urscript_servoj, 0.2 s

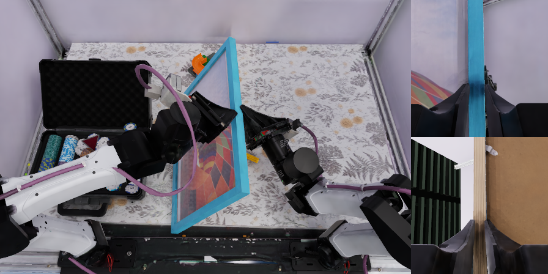R joints 39 75 15 75 10 116, 275 -73 277, 84 47 27, -2 53 -85, 15. L joints -60 74 64 -12 -28 -74, 250 -34 298, 82 -49 -31, 1 -52 85, 20. Camera -186 -5 929, 51 3 -86, 2 -100 -2
servoj([0.6824, 1.3033, 0.2678, 1.3019, 0.1774, 2.0160]) # right
rq_move(212) # right
servoj([-1.0532, 1.2856, 1.1209, -0.2056, -0.4841, -1.2942]) # left
rq_move(198) # left

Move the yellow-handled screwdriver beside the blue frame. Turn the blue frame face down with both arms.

servoj([0.6907, 1.2963, 0.2832, 1.2795, 0.1781, 1.9958]) # right
rq_move(255) # right
servoj([-1.0491, 1.2859, 1.1221, -0.2080, -0.4564, -1.2824]) # left
rq_move(255) # left
